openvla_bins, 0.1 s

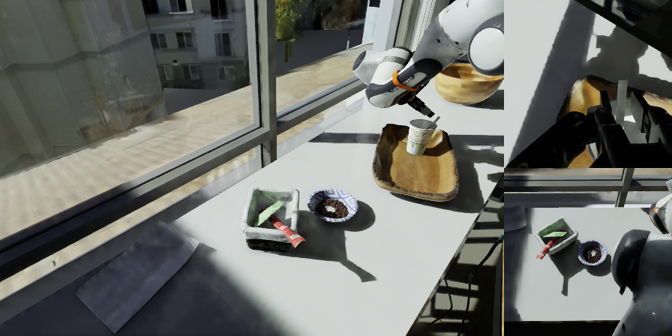R 636 -202 1065, 84 43 32, 2 58 -82, 26. Camera 641, -5 -83 -56

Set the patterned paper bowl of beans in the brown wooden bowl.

121 129 121 129 127 128 75
